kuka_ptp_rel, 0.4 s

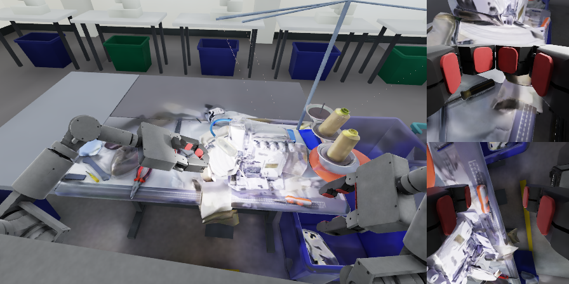R joints 139 -107 88 104 -5 -137 -72, 518 -337 109, 25 18 -95, -96 20 -21, 106. L joints -114 -79 113 -93 -54 68 40, 670 98 134, 34 -74 -57, -92 -39 -4, 1. Torso joints 578. Base. Head 8 45. Camera 134 7 774, 70 9 -71, 14 -99 1

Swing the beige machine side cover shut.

L: PTP_REL {A1 3.45, A2 -2.69, A3 3.06, A4 -5.56, A5 6.99, A6 -1.09, A7 -6.31}
L: GRIP(0.0)
SET_base({forward 0.0, left 0.0, turn_left 0.05})
